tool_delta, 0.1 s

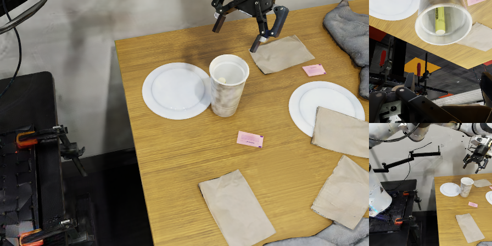R 100 583 573, -40 75 -52, 79 0 -61, 88. Camera 814, 0 84 54, 100 0 0

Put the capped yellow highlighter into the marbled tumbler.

R500500499500501500499
